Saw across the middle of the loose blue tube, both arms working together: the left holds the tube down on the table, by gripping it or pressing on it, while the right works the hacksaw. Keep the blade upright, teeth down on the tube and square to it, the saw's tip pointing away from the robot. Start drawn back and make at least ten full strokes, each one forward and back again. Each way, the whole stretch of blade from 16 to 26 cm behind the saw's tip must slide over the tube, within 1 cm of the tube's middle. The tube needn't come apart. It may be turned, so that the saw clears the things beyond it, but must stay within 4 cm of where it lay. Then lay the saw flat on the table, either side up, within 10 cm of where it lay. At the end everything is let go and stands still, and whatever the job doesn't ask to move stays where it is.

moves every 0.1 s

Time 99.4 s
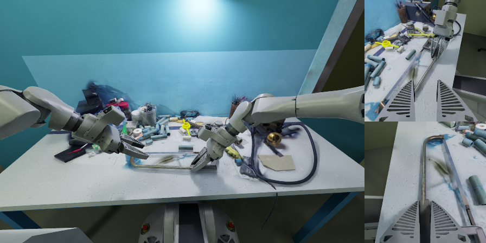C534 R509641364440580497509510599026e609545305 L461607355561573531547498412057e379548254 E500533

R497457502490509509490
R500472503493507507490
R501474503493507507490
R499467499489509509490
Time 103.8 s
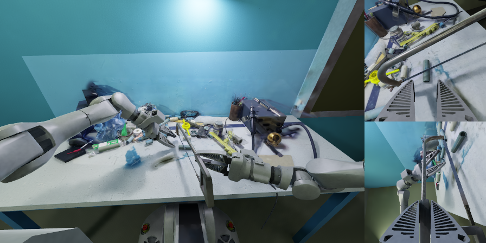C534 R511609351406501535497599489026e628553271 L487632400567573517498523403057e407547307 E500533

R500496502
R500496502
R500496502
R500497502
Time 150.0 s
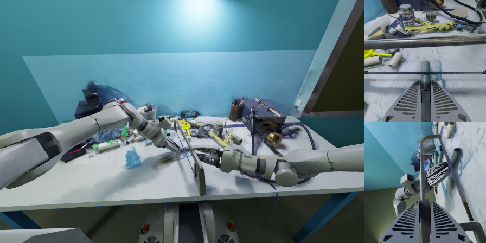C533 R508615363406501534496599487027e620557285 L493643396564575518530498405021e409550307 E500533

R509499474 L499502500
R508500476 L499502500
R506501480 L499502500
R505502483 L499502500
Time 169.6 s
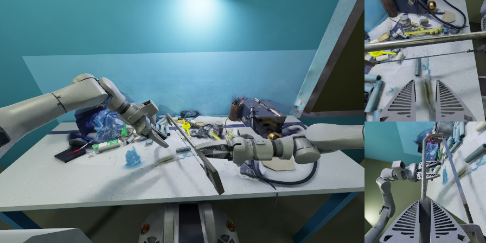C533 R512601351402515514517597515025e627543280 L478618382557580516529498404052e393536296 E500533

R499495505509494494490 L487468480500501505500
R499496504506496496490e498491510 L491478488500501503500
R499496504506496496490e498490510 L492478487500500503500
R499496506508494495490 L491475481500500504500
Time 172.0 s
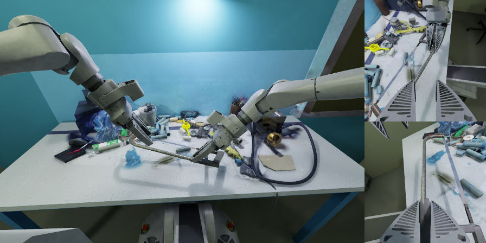C533 R510624359431572492519529594025e614530304 L467592358548587513529499404053e383515280 E500533

R498529504513490491490
R498529503512490491490 L499503499
R497520501508494494490
R497517500505496497490
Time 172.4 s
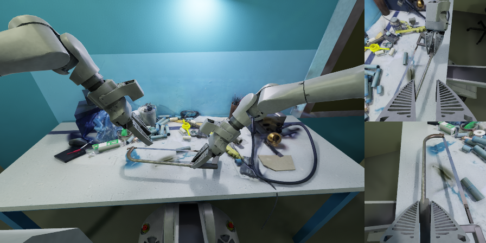C533 R509633360439579495510514599025e611530307 L467592358548587513529499404053e383514280 E500533

R499518502505497497490
R500518502504498497490
R500514501
R500512501
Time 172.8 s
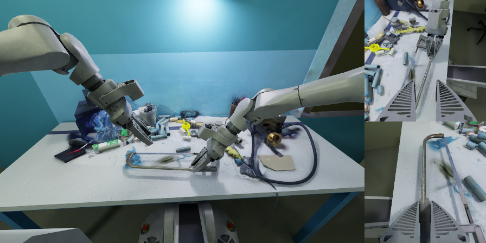C533 R509639360441581496507510599025e610532308 L467592358547587513529499404053e383514280 E500533

R501511502 Le500494500
R500510503 Le500493500
R501509502 L500495504
R501508503
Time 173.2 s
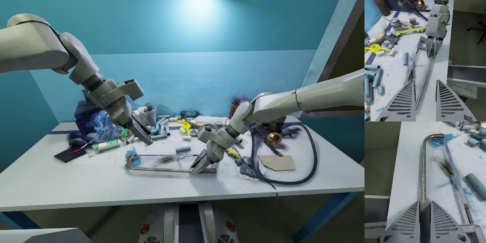C533 R509642360441581496507510599025e609534308 L467592358548587513529499404053e383513280 E500533

R501507503 L500502499
R501506503
R501505503
R501504503
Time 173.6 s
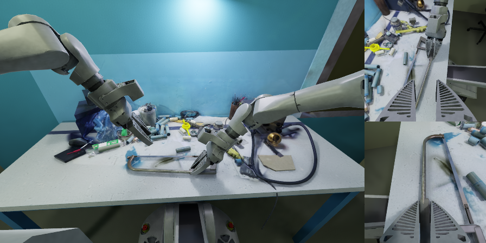C533 R509643360441581496507510599025e609534308 L467592358547587513529499404053e383513280 E500533

R501504502
R501503502
R501502502
R501502502
R501502502
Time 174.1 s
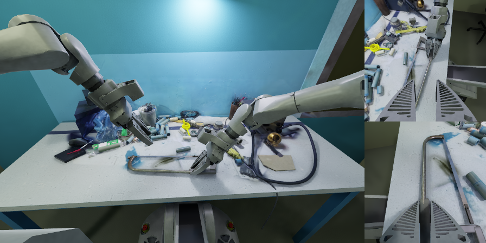C533 R509644360441581497507509599025e609535308 L467592358548587513529499404053e383513280 E500533

R501502501
hold
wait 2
R501500500500500500514
R501499500500500500508
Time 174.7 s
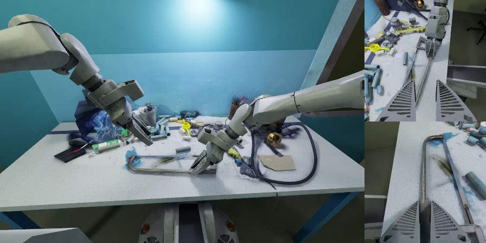C533 R509644361441581497507509599029e609534308 L467592358548587513529499404053e383513280 E500533

R501497500500500500517
R500495500500500500511
R501489501500500500519
R501484502500500500514
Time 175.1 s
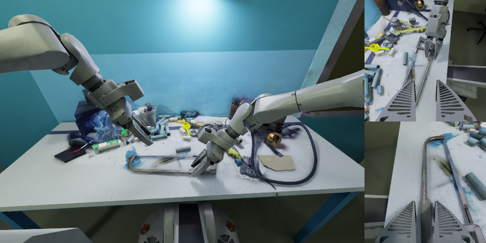C533 R509642360441581497507509599050e609533308 L467592358548587513529499404053e383513280 E500533

R503472501500500500508
R504462501
R507457503
R508456503
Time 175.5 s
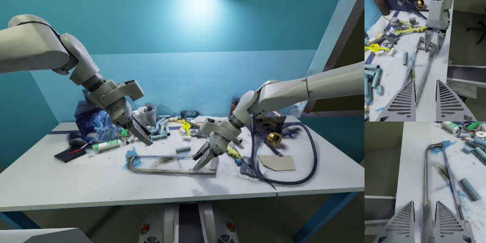C533 R512630360442581497507509599054e612527306 L467592358548587513529499404053e383513280 E500533

R507464503
R505471503
R502483502
R500491502
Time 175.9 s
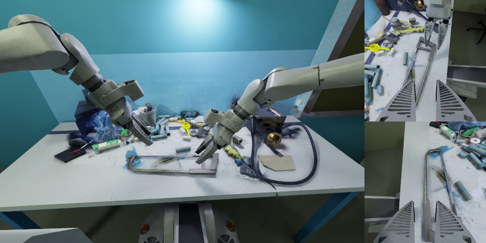C533 R514622361442581497507509599054e614523304 L467592358548587513529499404053e383513280 E500533

R499495500
R498495500
R498495501
R498495501
R499496501
R500498501
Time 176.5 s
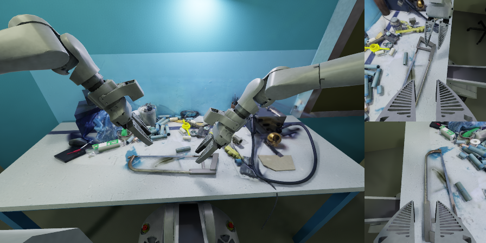C533 R513621361441581497507509599054e614523304 L467592358548587513529499404053e383513280 E500533

hold
hold
hold
hold
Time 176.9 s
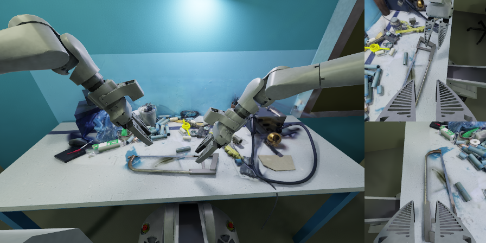C533 R513621361441581497507509599054e614523304 L467592358548587513529499404053e383513280 E500533

hold
hold
hold
hold
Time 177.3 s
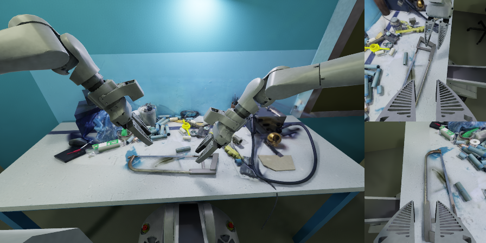C533 R513621361441581497507509599054e614523304 L467592358548587513529499404053e383513280 E500533

hold
hold
hold
hold
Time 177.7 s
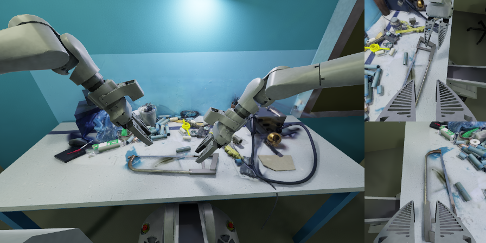C533 R513621361441581497507509599054e614523304 L467592358548587513529499404053e383513280 E500533

done
